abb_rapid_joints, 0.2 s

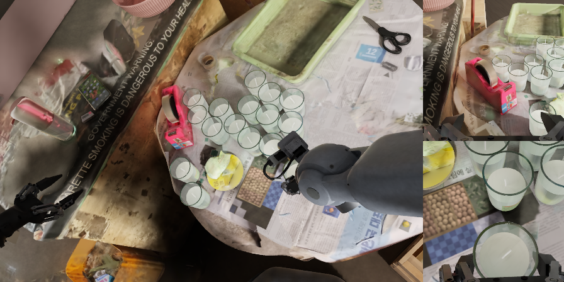R joints -137 -51 75 119 112 -21 25, 399 -63 85, 30 29 -91, 72 -70 1, 68. L joints 134 -53 -112 -124 -51 33 49, 297 446 311, 75 -30 -59, -39 -92 -2, 90. Camera 160 -177 851, 37 40 -84, 13 -91 -38
T_ROB_R: MoveAbsJ [-137.2,-51.0,74.6,119.5,112.4,-21.2,25.0], vmax, fine, tool0;
T_ROB_R: g_MoveTo 68.1;
T_ROB_L: MoveAbsJ [134.3,-52.8,-111.5,-124.0,-51.2,33.0,49.2], vmax, fine, tool0;
T_ROB_L: g_MoveTo 89.8;

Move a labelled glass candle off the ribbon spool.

T_ROB_R: MoveAbsJ [-134.1,-44.1,67.4,121.2,108.2,-19.1,20.5], vmax, fine, tool0;
T_ROB_R: g_MoveTo 26.4;
